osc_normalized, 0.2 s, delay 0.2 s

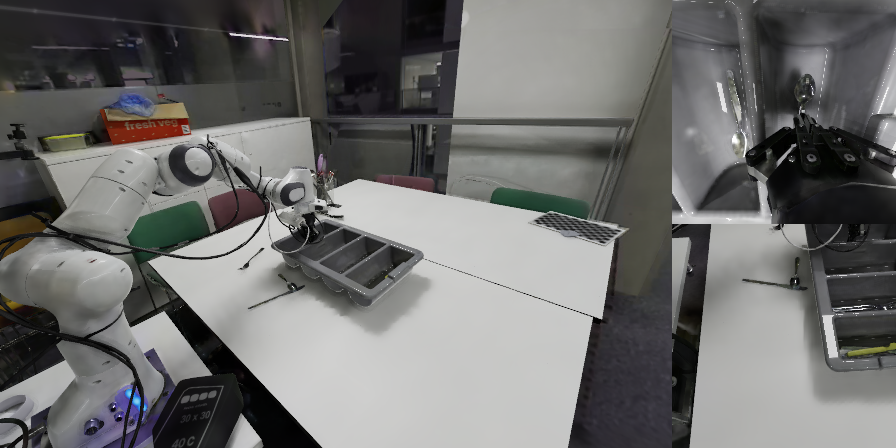R 717 175 52, 1 -1 -100, 0 100 -1, 8. Camera 51 -684 650, 63 65 -42, 69 -72 -7

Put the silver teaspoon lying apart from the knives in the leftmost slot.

[0.002, 0.011, 0.002, 0.000, 0.002, 0.004, 0.48]
